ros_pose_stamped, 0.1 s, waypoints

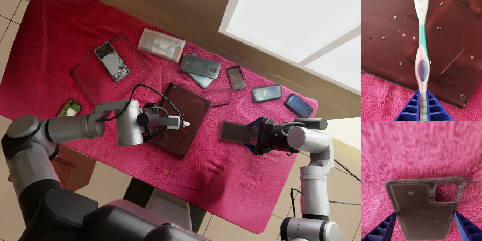R 380 -174 21, -9 36 -93, -97 -23 1, 73. L 280 165 77, 13 -19 -97, -94 -34 -6, 9. Camera 276 60 1075, 4 3 -100, 42 -91 -1
right_pose: {position: {x: 0.3801, y: -0.1740, z: 0.0210}, orientation: {x: -0.769, y: 0.611, z: 0.151, w: 0.113}}
right_gripper: {position: 0.0725}
left_pose: {position: {x: 0.2799, y: 0.1652, z: 0.0767}, orientation: {x: 0.812, y: -0.571, z: 0.111, w: 0.040}}
left_gripper: {position: 0.0090}

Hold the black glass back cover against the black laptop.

right_pose: {position: {x: 0.3211, y: -0.1563, z: 0.0298}, orientation: {x: -0.773, y: 0.606, z: 0.151, w: 0.113}}
right_gripper: {position: 0.0602}
left_pose: {position: {x: 0.2799, y: 0.1660, z: 0.0762}, orientation: {x: 0.811, y: -0.573, z: 0.114, w: 0.042}}
left_gripper: {position: 0.0000}
